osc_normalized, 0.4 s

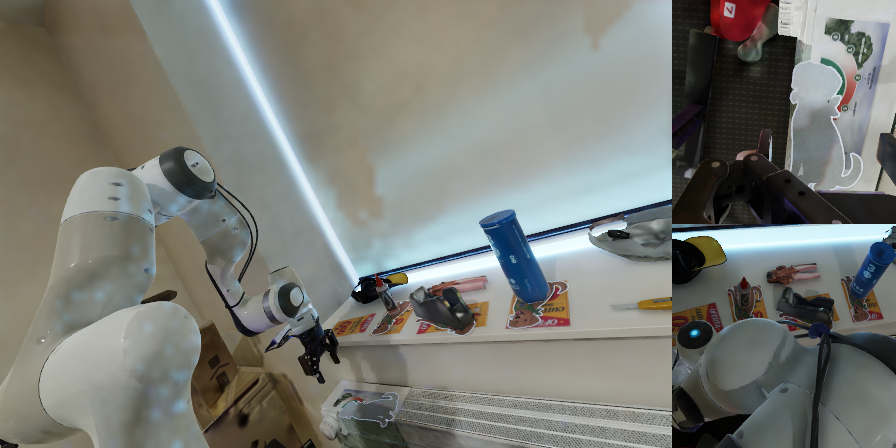R 398 304 -25, -2 1 -100, 98 21 -2, 78. Camera 44 -459 400, 64 77 -4, 67 -59 -45

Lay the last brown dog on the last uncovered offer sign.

[-0.046, 0.053, -0.345, 0.002, 0.008, -0.059, -0.78]
